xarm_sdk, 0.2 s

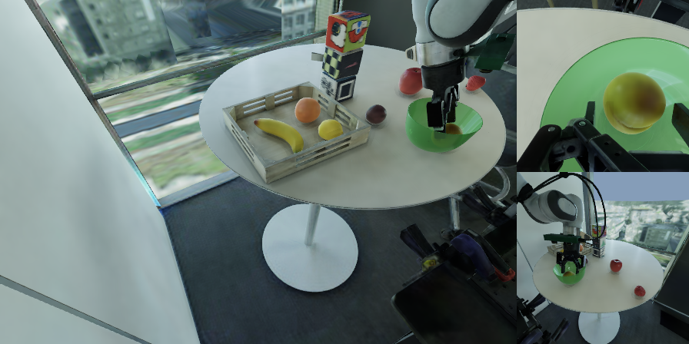R 407 -62 52, -39 -17 -91, -39 92 -1, 74. Camera 162 535 449, 63 -26 -73, -45 -89 -7
arm.set_servo_cartesian([407.2, -61.9, 52.0, -179.6, -25.0, -157.5])
arm.set_gripper_position(714)

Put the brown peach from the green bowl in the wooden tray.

arm.set_servo_cartesian([401.1, -63.5, 36.4, -179.3, -24.2, -158.2])
arm.set_gripper_position(716)
